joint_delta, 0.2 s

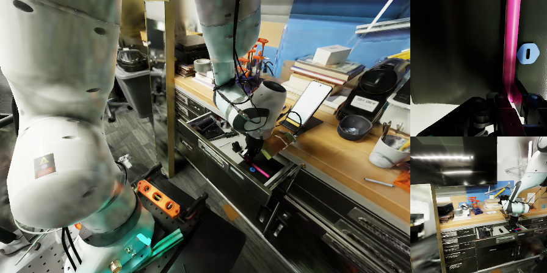R joints -19 24 2 -138 15 162 -107, 467 -137 -112, 3 8 -100, -96 27 0, 11. Camera -12 -297 429, 59 48 -65, 62 -79 -3

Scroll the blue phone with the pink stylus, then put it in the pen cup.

R499516501508501502498489
